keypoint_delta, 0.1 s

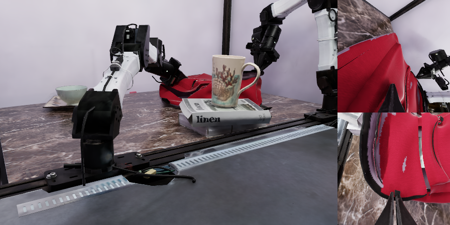R 353 142 1197, -40 84 -36, -64 3 77, 6. L 66 169 1234, 73 33 59, 48 -87 -10, 0. Camera 269, 0 25 97, 100 1 0

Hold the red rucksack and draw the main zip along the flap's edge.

R491485494526512507533514497 L495509500498505501497505499
